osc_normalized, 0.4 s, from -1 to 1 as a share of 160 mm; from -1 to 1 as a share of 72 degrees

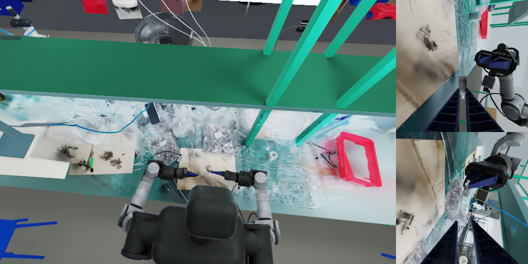R 350 -63 136, 10 96 -27, -17 28 94, 22. L 330 34 118, 14 -93 -33, -1 -33 94, 11. Camera 7 21 1367, 45 2 -89, 9 -100 2

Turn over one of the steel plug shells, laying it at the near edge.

[-0.077, -0.105, -0.091, -0.198, -0.111, 0.044, 0.57, -0.094, 0.036, -0.186, 0.226, -0.020, 0.033, 1.00]
